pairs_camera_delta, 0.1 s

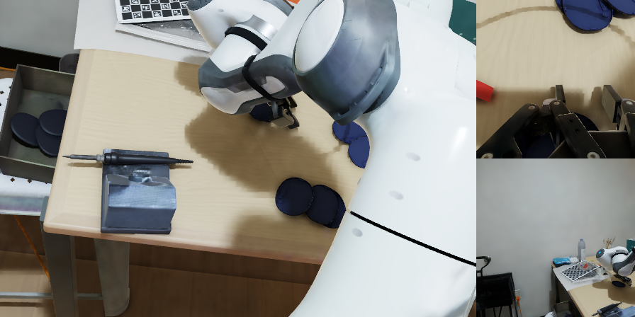R 105 -88 1128, 45 47 76, 4 84 -55, 43. Camera 867, 26 -51 -82

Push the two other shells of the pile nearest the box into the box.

position x=-1 y=-17 z=+7 rotation rx=+1.8 ry=-0.3 rz=-0.5 grip=-1
